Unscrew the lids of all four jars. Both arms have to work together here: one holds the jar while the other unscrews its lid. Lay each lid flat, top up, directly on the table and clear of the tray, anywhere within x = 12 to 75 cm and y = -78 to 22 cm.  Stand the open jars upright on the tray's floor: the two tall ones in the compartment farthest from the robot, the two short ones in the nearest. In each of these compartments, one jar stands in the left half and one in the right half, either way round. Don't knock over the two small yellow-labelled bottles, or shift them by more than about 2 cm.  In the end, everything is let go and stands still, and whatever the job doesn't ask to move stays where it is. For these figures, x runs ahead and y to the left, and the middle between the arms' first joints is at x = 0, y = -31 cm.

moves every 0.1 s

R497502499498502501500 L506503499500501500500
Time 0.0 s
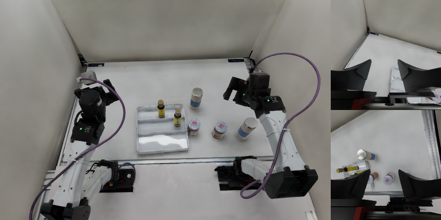C559 R577680375495566575595526484086 L431658370479519596596484524086

R494505498496503502500 L513506498501502501500
R488509496493506504500 L525513495502504501500
R483512494490510506500 L533517493503506502500
R487509495492510505500 L524509494504503501500
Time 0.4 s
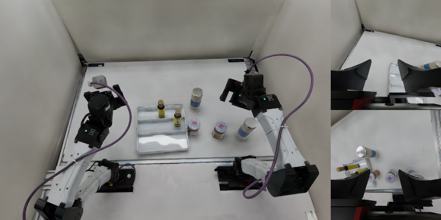C559 R573684373494572570594528480086 L440664368488522597598487515086

R488507495491512506500 L522505495506501500500
R489504496492514506500 L524504495507500499500
R484505495490515506500 L531509493507502499500
R481504495490516506500 L535511491507503500500
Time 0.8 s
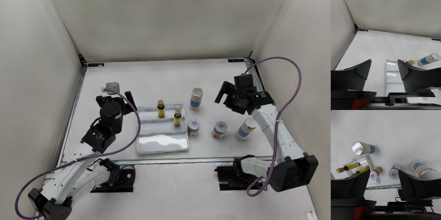C559 R568690370496580560590529468086 L451669366495520598599490507086

R482503495491517506500 L532509491508502499500
R483503495491517507500 L532509491508501499500
R490499497494514505500 L519503496507498498500
R489499498494514504500 L520504495506498498500
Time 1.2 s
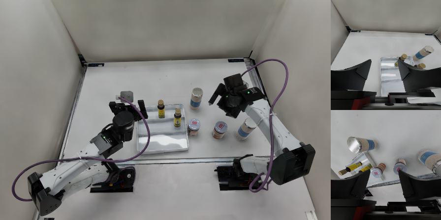C559 R562694367498586550584529455086 L462674363502516599600492499086

R486499497494514504500 L522506494506499498500
R481502496492515505500 L531511489505502498500
R486500497494513504500 L524508492504501498500
R487500497493514504500 L522507492504500498500
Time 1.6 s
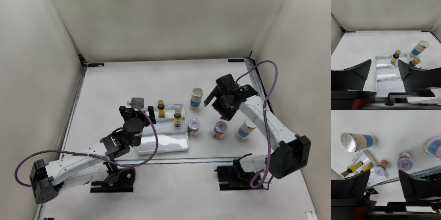C559 R557697365498591542578527444086 L472679360507513599600494494086

R485500496493514504500 L523507490505500497500
R479502495491514504500 L531512486505502498500
R484501496494511503500 L524510489504502499500
R483501495493512504500 L522508490504500498500
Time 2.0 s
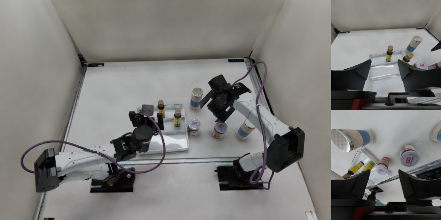C559 R552700363500594534572524435086 L481683356513511599599496488086

R482501495492513505500 L523506488504500497500
R477504493490514506500 L531511483504502499500
R481502494492511505500 L523510487503502500500
R480502493491512505500 L521510488503501499500
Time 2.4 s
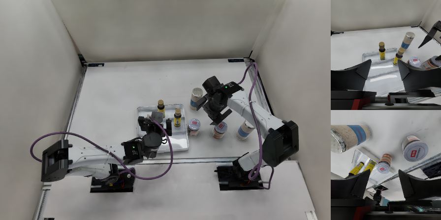C559 R547704361500597525564520426086 L491687352518509598598497483086

R478501492491512505500 L522509487504501498500
R473503491489513506500 L531513481504503499500
R479502493491511504500 L523511486503502500500
R481500493492511504500 L522509487503502499500
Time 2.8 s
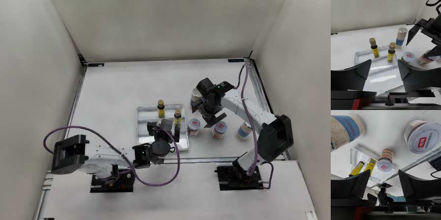C559 R541707359498599516556514418086 L500692347523508597597499477086

R482499494492511504500 L523507487503502498500
R479500493491511505500 L532511481504503499500
R484499494493508504500 L525508485503502500500
R487498495494507503500 L527504487503502498500
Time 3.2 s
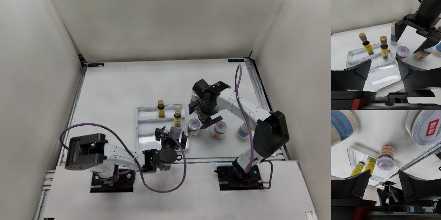C559 R537709357496599509549510413086 L508699342528507596596504472086

R489496495495506502500 L530499488503502496500
R489496495495505502500 L535502486503503496500
R491496496496504501500 L528503487503503497500
R493495497497503501500 L523500491503502497500
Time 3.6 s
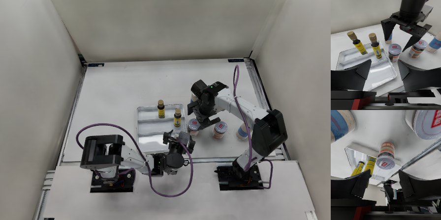C559 R535710356495600506545508411086 L517703339532505595595505468086

R495493498 L521497494503501496500
R496493498 L522497494502501496500
R497493498 L520499493502502498500
R497493498 L516498494
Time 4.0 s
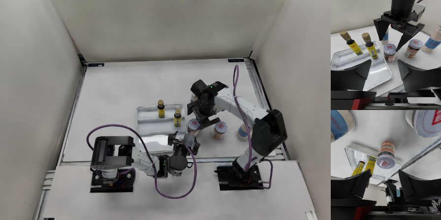C559 R534709356494600506544508411086 L522704338534503594594504466086

R498495498 L513497495
R499497498 L512497496
R501500498 L512498496501501498500
L512499496
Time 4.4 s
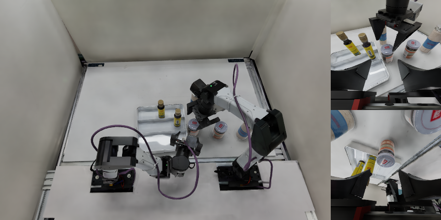C559 R534708356495600505544507410086 L525704337534503594594503466086

L512500496501502499500
L511499496
L509497496
L508496497
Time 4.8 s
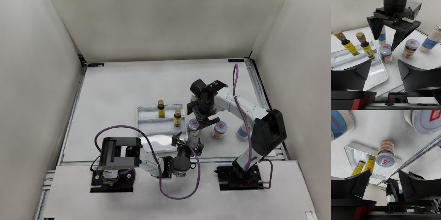C559 R534708356495600505544506410086 L526705337534502594594504466086

L507496497
L506497497
L506497497
L506497497
L505498497
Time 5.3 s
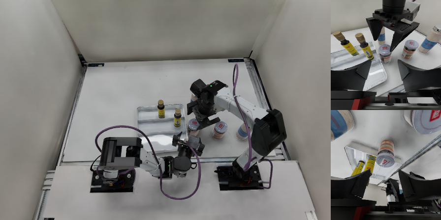C559 R534708356495600505544506410086 L527705337535502594594503465086

L503498497
hold
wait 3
R501506501499500499500
R502511501498500498500
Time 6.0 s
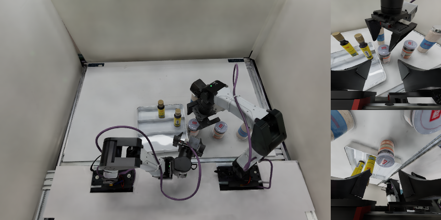C559 R534708356495600505544506410086 L528704337535501594594503465086

R503512501498500498500
R503514501498500497500
R503514500497500497500
R503516499497500497500
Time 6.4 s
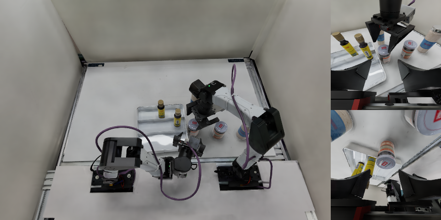C559 R534711356496600503544504410086 L528704337535501594594503465086

R504516499497500497500
R504515498498500497500
R504516497497500497500
R505516496497500497500
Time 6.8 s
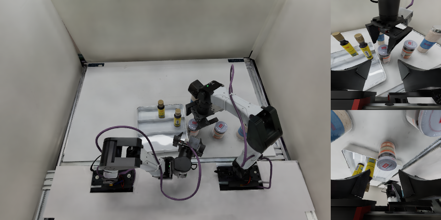C559 R533712357497600502544503410086 L528704337535501594594503465086

R506515496497500497500
R506513496498500497500
R506510496498500497500
R506510495498500497500
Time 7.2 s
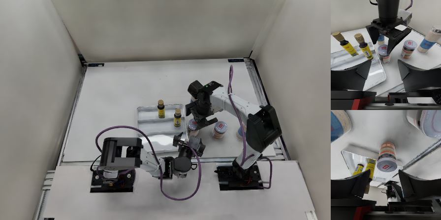C559 R533713357497600502544503410086 L528704337535501594594503465086

R507510495498500497500
R506509496498500497500
R504506498
R502502500
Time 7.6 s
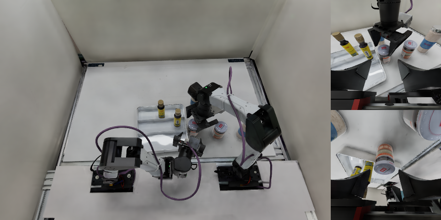C559 R534716356499600499544500410086 L528704337535501594594503465086

R502501501
R502500501
hold
hold
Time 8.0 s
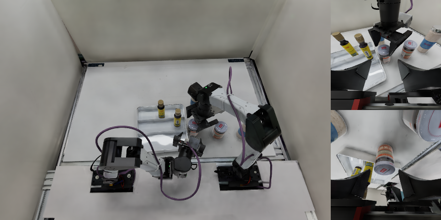C559 R534716356500600500544500410086 L528704337535501594594503465086

hold
hold
R500500500500500501460
R500500500500500501460
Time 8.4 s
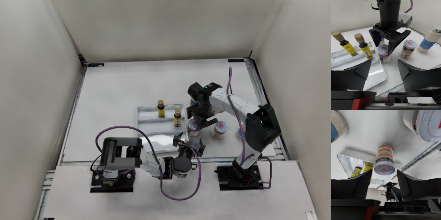C559 R535716356500600500544500410068 L528704337535501594594503465086

R500500499500500501460
R499499499500500501460
R499499499500500500460
R499499499500500500460
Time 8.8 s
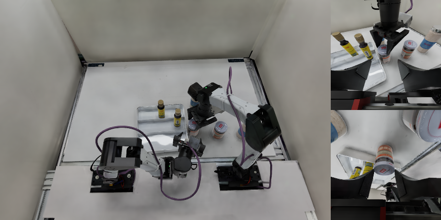C559 R535716356500600500544500410062 L528704337535501594594503465086

R499493499
R500488500
R500476500
R500464501
R499451501
R497444503
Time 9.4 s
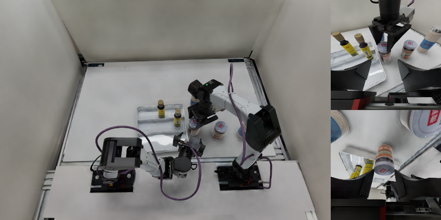C559 R535710356501600499544499410062 L528704337535501594594503465086

R498452494501501503490
R501464485500502503490
R503476477499502504490 L503502505
R502478475499503505490 L506504511
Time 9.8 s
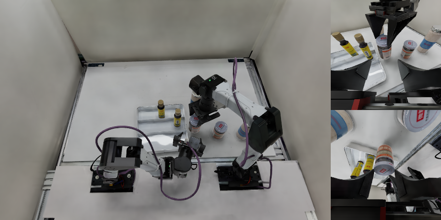C559 R536703355500600500544500410062 L528704337536501593593503464086

R499482480500502505490 L510506520
R496486485499502504490 L512507526
R494489491499501504490 L509505526
R494490493499502504490 L508502523
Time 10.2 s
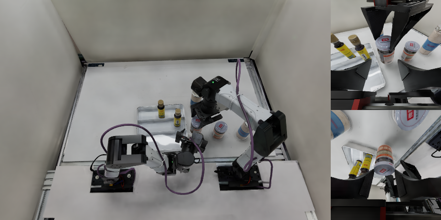C559 R537702352500600500543500410062 L531707343535502594594504465086

R494489494499501504490 L508500518
R494489494500501504490 L508499517501501499500
R494490495500501504490 L505500514
R495490496501501504490 L504500513
